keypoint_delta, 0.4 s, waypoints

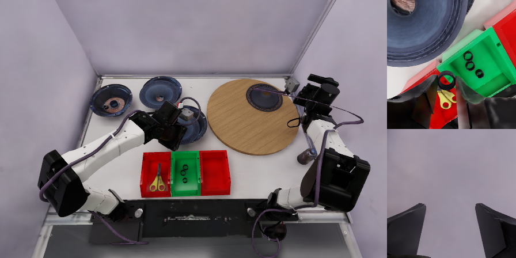R 520 584 541, 37 23 90, 12 -97 20, 70. L -73 708 348, 32 89 33, 82 -8 -57, 23. Camera 856, 0 86 51, 100 0 0

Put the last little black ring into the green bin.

R500500500500504499501495501 L522534453534482463584479464
